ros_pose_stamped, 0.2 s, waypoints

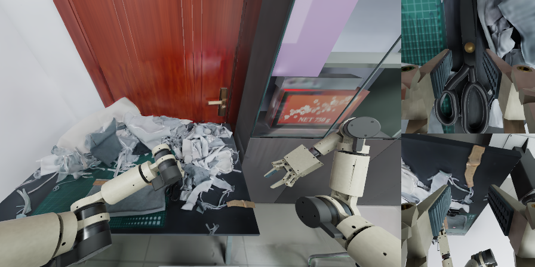R 438 -297 166, -8 58 -81, -99 -15 -1, 41. L 535 126 44, 31 -1 -95, -4 -100 0, 34. Base. Camera 121 -2 675, 78 0 -63, 0 -100 1
right_pose: {position: {x: 0.4379, y: -0.2967, z: 0.1661}, orientation: {x: -0.722, y: 0.619, z: 0.231, w: 0.205}}
right_gripper: {position: 0.0409}
left_pose: {position: {x: 0.5346, y: 0.1261, z: 0.0439}, orientation: {x: 0.987, y: -0.019, z: 0.158, w: 0.002}}
left_gripper: {position: 0.0338}
base: {forward: 0.0000, left: 0.0000, turn_left: 0.000}

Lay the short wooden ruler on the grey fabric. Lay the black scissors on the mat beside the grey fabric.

right_pose: {position: {x: 0.4483, y: -0.2855, z: 0.1590}, orientation: {x: -0.722, y: 0.619, z: 0.231, w: 0.204}}
right_gripper: {position: 0.0417}
left_pose: {position: {x: 0.5344, y: 0.1269, z: 0.0439}, orientation: {x: 0.987, y: -0.018, z: 0.157, w: 0.002}}
base: {forward: 0.0000, left: 0.0001, turn_left: -0.001}
